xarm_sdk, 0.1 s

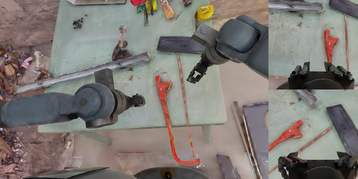R 478 -207 91, 22 37 -90, 84 -55 -2, 103. L 357 -4 118, 29 -11 -95, 8 -99 14, 40. Camera 93 -213 859, 38 27 -88, 0 -96 -29
right.set_servo_cartesian([478.3, -206.7, 90.9, -178.5, -25.5, 56.3])
right.set_gripper_position(850)
left.set_servo_cartesian([357.4, -4.1, 118.3, 171.7, -16.2, 7.1])
left.set_gripper_position(326)

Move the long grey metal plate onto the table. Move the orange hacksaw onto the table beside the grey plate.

right.set_servo_cartesian([595.7, -263.9, 90.6, -182.2, -4.5, 71.7])
left.set_servo_cartesian([361.6, -40.5, 91.4, 179.8, -15.9, 7.9])
left.set_gripper_position(324)
